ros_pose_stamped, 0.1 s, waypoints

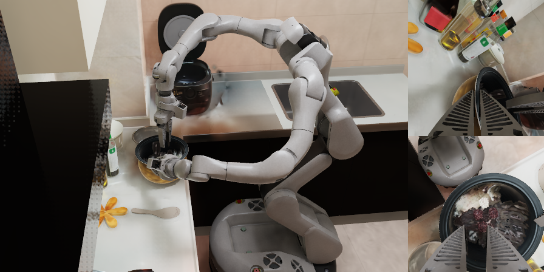R 534 -47 151, 5 3 -100, 48 87 5, 43. L 589 96 135, 41 -76 -49, -25 -62 74, 10. Camera 533 1569 1281, -9 -82 -56, -99 11 0
right_pose: {position: {x: 0.5338, y: -0.0472, z: 0.1510}, orientation: {x: 0.249, y: 0.968, z: 0.022, w: 0.020}}
right_gripper: {position: 0.0428}
left_pose: {position: {x: 0.5887, y: 0.0962, z: 0.1346}, orientation: {x: 0.864, y: -0.021, z: 0.250, w: 0.436}}
left_gripper: {position: 0.0100}

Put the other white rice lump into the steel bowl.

right_pose: {position: {x: 0.5125, y: 0.0000, z: 0.0957}, orientation: {x: 0.210, y: 0.978, z: 0.010, w: 0.012}}
right_gripper: {position: 0.0425}
left_pose: {position: {x: 0.5889, y: 0.0960, z: 0.1342}, orientation: {x: 0.866, y: -0.021, z: 0.251, w: 0.432}}
left_gripper: {position: 0.0048}
